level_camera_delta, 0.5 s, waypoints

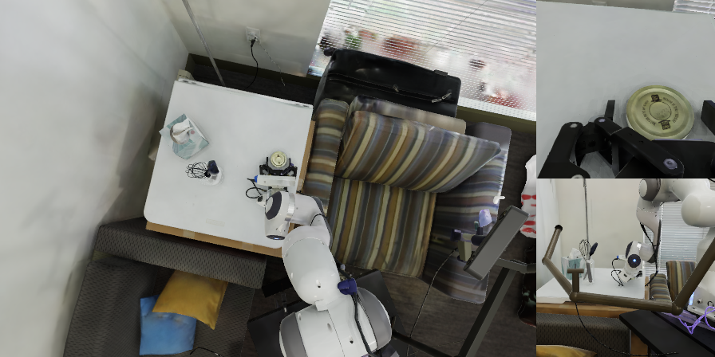R 41 1046 144, 4 50 86, 100 0 -5, 88. Camera 1056, 0 100 6, 100 0 0

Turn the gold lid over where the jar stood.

R501499500500499500460
